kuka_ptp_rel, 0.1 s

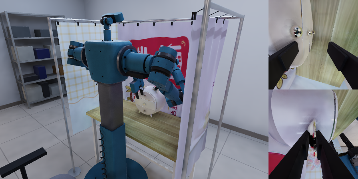R joints 146 -94 49 87 58 -101 -26, 464 -79 270, 0 53 -85, -100 0 0, 12. L joints 19 98 0 -103 -59 96 -23, 354 19 211, 22 -10 -97, -97 -8 -21, 60. Camera -692 -782 750, 72 60 -34, 64 -77 0

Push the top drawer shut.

R: GRIP(7.9)
L: PTP_REL {A1 -0.08, A2 0.00, A3 -0.03, A4 0.34, A5 -0.05, A6 -0.16, A7 0.28}
L: GRIP(60.2)
